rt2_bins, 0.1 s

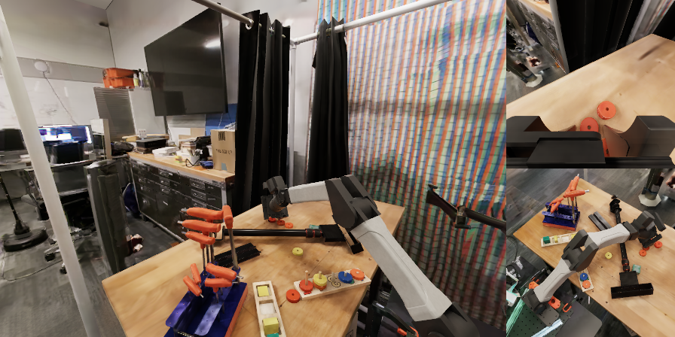R 611 -207 14, 67 -45 -59, -56 -83 0, 56. Camera 62 454 470, 69 -68 -24, -71 -71 -2

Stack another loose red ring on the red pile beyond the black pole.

0 128 128 129 128 128 128 177
